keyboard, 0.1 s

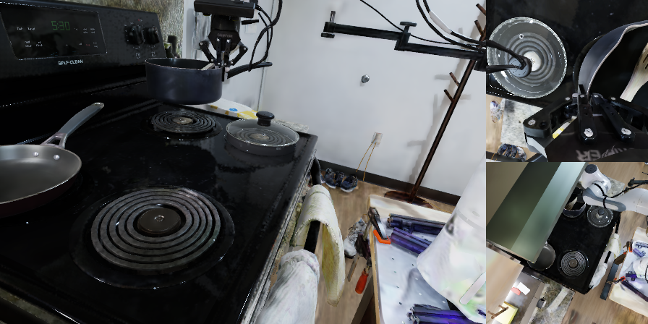R -40 139 797, 2 100 -1, -100 2 7, 5. Camera 300, 5 44 90, 99 -12 0

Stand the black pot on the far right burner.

> f12 w2 x5
